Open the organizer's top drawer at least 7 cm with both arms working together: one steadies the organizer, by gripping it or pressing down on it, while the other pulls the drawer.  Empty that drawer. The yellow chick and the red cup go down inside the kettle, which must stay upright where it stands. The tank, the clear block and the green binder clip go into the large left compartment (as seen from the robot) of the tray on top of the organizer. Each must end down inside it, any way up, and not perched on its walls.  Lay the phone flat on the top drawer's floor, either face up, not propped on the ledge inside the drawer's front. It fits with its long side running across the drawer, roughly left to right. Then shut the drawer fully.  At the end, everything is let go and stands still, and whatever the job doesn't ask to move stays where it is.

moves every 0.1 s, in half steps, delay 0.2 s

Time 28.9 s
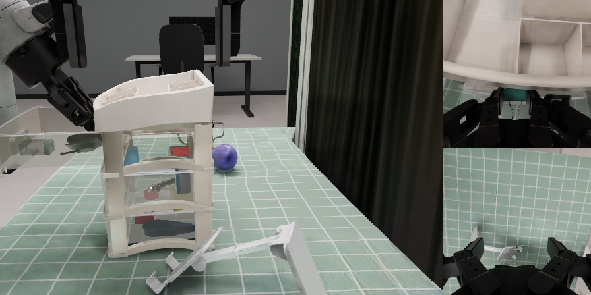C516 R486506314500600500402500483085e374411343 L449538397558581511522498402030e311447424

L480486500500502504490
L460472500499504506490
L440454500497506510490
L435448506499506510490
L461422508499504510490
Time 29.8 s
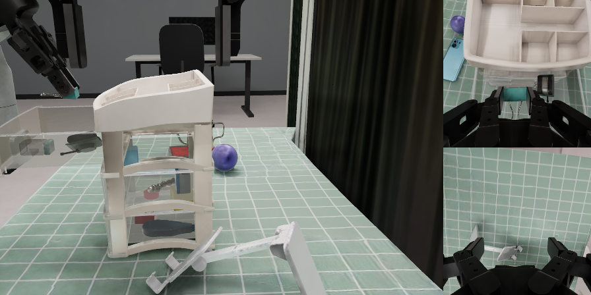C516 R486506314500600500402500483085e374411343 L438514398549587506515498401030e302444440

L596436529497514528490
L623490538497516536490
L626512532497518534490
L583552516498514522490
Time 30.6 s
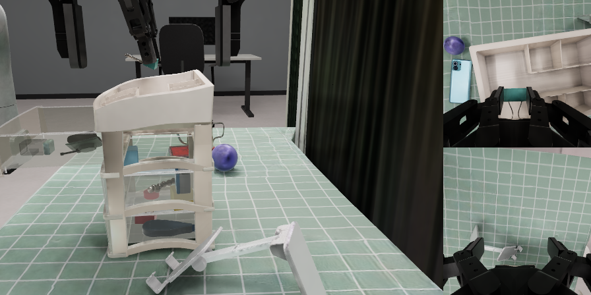C516 R486506314500600500402500483085e374411343 L468513408520598498499498400030e343419439

L502546498
L502530496
L504520498
L502508500500500500514
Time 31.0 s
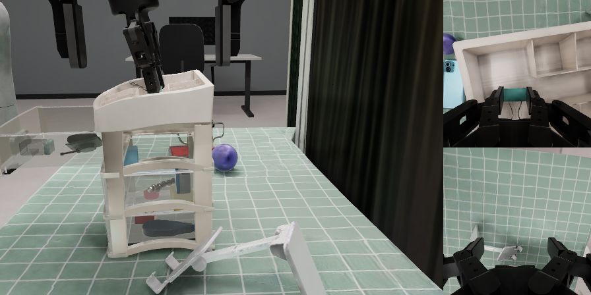C516 R486506314500600500402500483085e374411343 L469522408521598497499498400030e349418439

L502502500500500500511
L502500500500500500511
hold
hold
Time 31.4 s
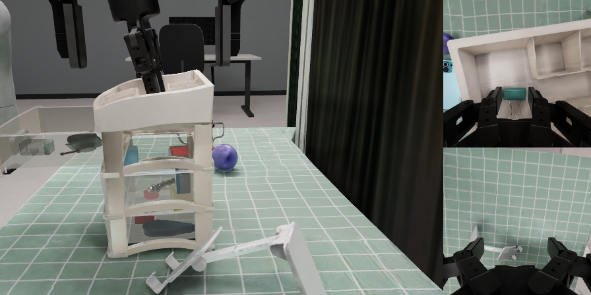C516 R486506314500600500402500483085e374411343 L469523408521598498499498400041e350418439

hold
L500474498
L500450498
L479410490
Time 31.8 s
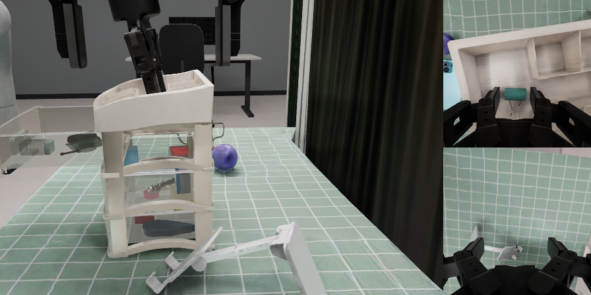C516 R486506314500600500402500483085e374411343 L469522408521598497499497400041e348419439

L458394480502498502500
L424418455502496504493
L405456443504496504493
L395494438502496504500
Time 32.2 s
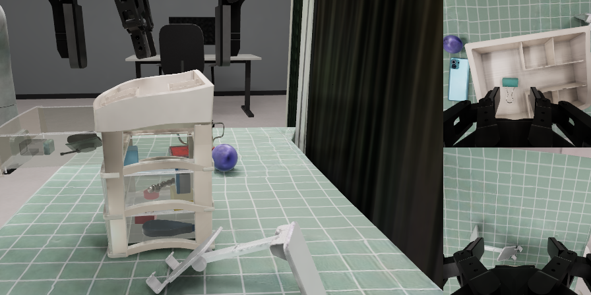C516 R486506314500600500402500483085e374411343 L462503403520598498501498400038e336422439

L395504440502494502500
L403534444502494502500
L411560447502496502500
L434584459500496502500
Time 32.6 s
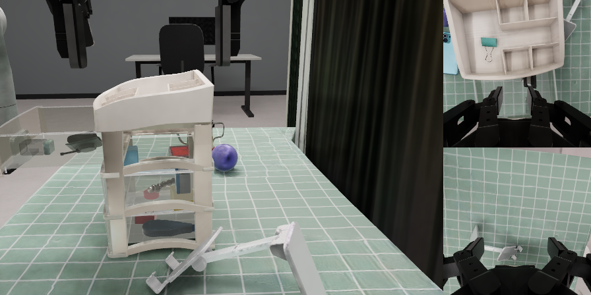C516 R486506314500600500402500483085e374411343 L440505390517598501504501400034e322427438

L455590470
L477568484
L485544489
L497512494
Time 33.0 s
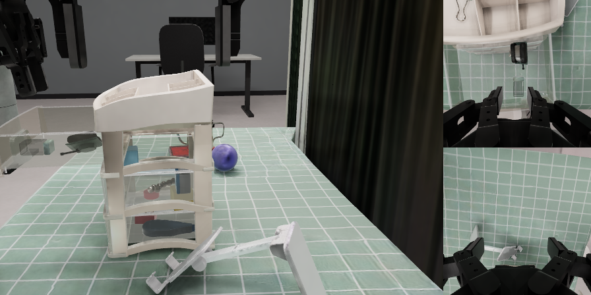C516 R486506314500600500402500483085e374411343 L429522383517599502506501400034e317431438

L500504498
hold
hold
hold
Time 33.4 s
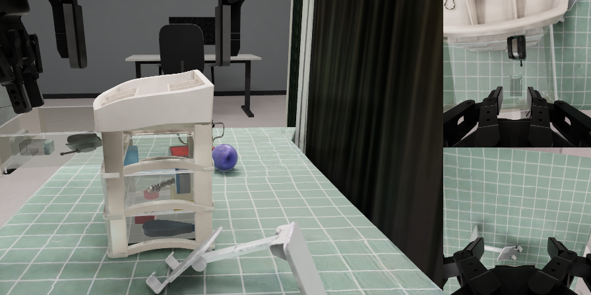C516 R486506314500600500402500483085e374411343 L429524383517599502506501400034e317431437

hold
L498522498
L498544498
L500554498
L506546499
L506538499
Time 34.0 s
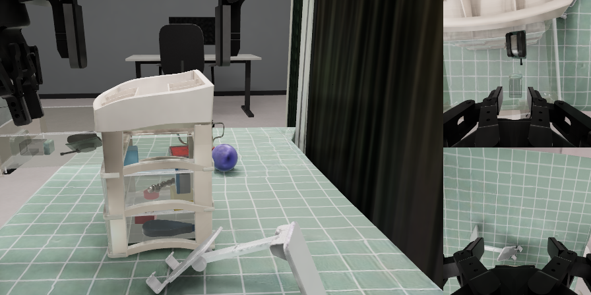C516 R486506314500600500402500483085e374411343 L428531382517599502506501400034e319430436

L508538501
L506526501
L504516498
L500504498
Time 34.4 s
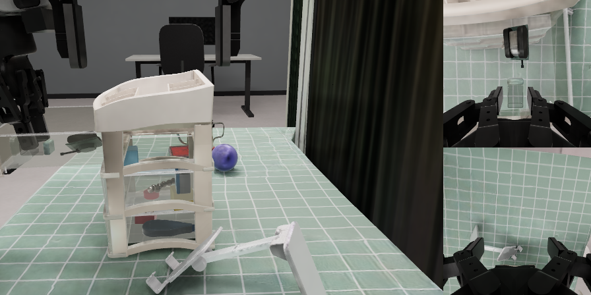C516 R486506314500600500402500483085e374411343 L429538382517599502506501400034e322430434

hold
L500500500500500502466
L500500500500500502466
L502500500500500502470
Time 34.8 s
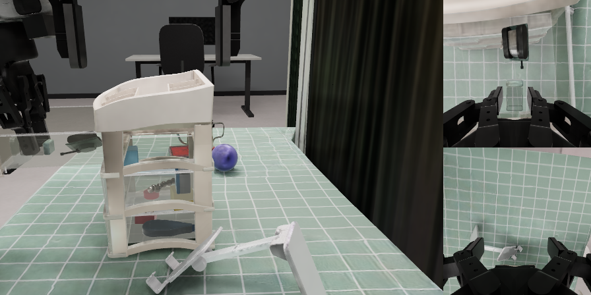C516 R486506314500600500402500483085e374411343 L429539382516599502506501400030e323430433

L500500500500500500478
L500500500500500500478
L498500500500500500478
hold
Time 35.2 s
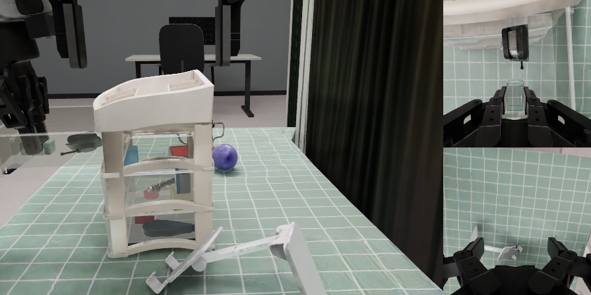C516 R486506314500600500402500483085e374411343 L429538382516599501506501400022e323430433

L500478502502494500490
L502458502502490500490
L507432507504486500490
L511426513506482503490
L533418535508476503490
L551412551510470503490
